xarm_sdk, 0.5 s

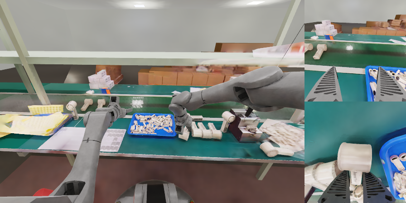R 429 -230 27, 40 -36 -84, 49 86 -14, 40. L 513 221 145, 90 -2 -44, -2 -100 2, 119. Base. Camera -241 26 605, 89 -2 -46, -2 -100 0
right.set_servo_cartesian([428.8, -230.3, 27.4, -170.5, 31.2, 155.6])
right.set_gripper_position(282)
left.set_servo_cartesian([512.8, 220.6, 145.4, 177.2, -63.7, 1.6])
left.set_gripper_position(841)
base.move(0.0, 0.0, 0.0)

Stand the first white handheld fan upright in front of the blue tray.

right.set_servo_cartesian([420.3, -227.1, 37.5, -169.8, 30.6, 156.4])
right.set_gripper_position(177)
left.set_gripper_position(840)
base.move(-0.3, -0.2, 0.0)
